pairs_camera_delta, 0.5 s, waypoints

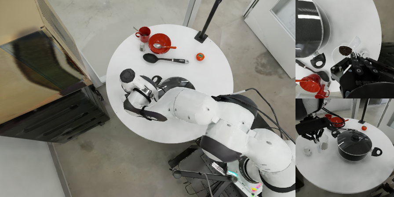R -68 -17 1087, 6 24 97, -91 42 -5, 3. Camera 1170, 0 -27 -96

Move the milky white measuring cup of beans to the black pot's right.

position x=+10 y=-3 z=-30 rotation rx=+0.0 ry=+1.2 rz=-0.3 grip=-3
